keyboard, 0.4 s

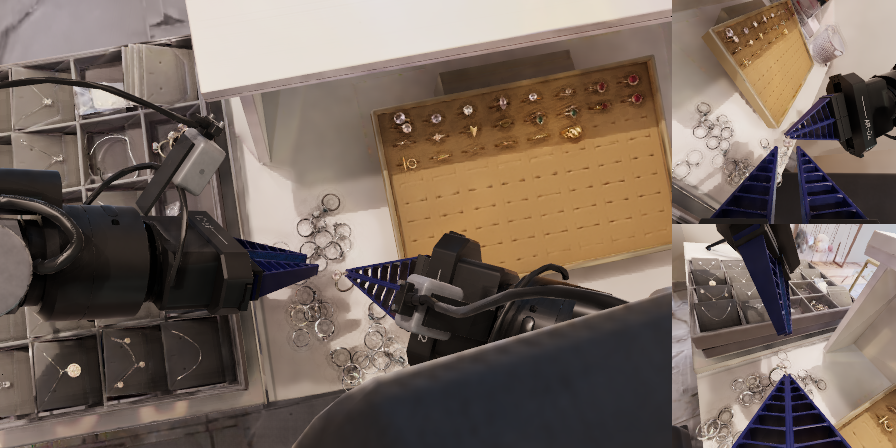R 17 760 132, -85 42 32, 25 -20 95, 2. L -29 732 138, 85 51 14, 49 -67 -55, 20. Camera 875, 0 97 23, 100 0 0

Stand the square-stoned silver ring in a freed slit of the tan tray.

R> a1 r3 w2 i1 q1 j1 x2 L> d5 f2 s3 l1 x1
